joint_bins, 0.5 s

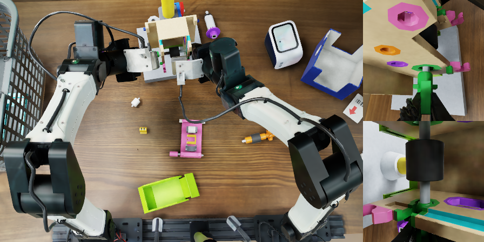R joints 27 109 65 14 -1 -80, 479 -4 150, 77 41 -49, 50 7 86, 14. L joints -3 103 73 -23 37 77, 448 129 170, 47 -64 -61, -85 -13 -51, 7. Camera 44 41 903, 29 0 -96, -2 -100 0

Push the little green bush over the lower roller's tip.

128 128 128 128 128 128 0 126 135 142 111 130 124 0
